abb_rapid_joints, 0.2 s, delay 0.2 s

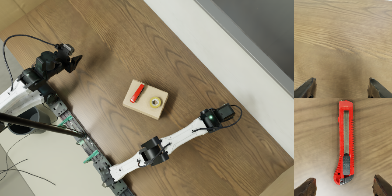R joints -11 144 140 -67 2 4, 552 -369 116, 31 -9 -95, -28 -96 0, 50. L joints 5 27 23 -24 -5 -3, 246 293 193, 86 18 -47, 21 -98 0, 44. Camera 215 -277 1225, 15 17 -97, 77 -64 0
T_ROB_R: MoveAbsJ [-10.8,143.7,140.3,-66.9,1.6,4.2], vmax, fine, tool0;
T_ROB_R: g_MoveTo 49.6;
T_ROB_L: MoveAbsJ [4.8,26.5,23.0,-24.0,-4.8,-3.5], vmax, fine, tool0;
T_ROB_L: g_MoveTo 43.7;

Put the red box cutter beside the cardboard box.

T_ROB_R: MoveAbsJ [-10.9,146.4,138.0,-62.0,1.7,4.0], vmax, fine, tool0;
T_ROB_R: g_MoveTo 49.0;
T_ROB_L: g_MoveTo 43.8;
